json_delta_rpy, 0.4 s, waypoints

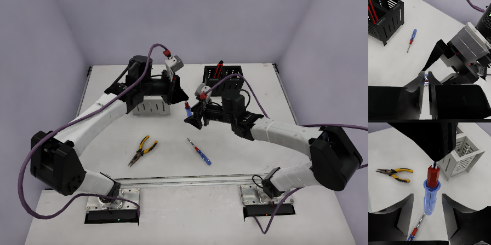R 276 -1 195, 40 87 -28, 91 -41 1, 50. L 299 18 288, 29 -90 -33, -89 -38 26, 6. Camera -172 47 858, 53 -3 -85, -3 -100 2

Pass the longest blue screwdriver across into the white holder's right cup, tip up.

{"right": {"position": {"x": 8.7, "y": -11.6, "z": -6.4}, "rotation": {"roll": -0.8, "pitch": 1.8, "yaw": -3.4}}, "left": {"position": {"x": -8.0, "y": 6.2, "z": 2.9}, "rotation": {"roll": -0.6, "pitch": -0.2, "yaw": -0.6}, "grip": 0.00}}
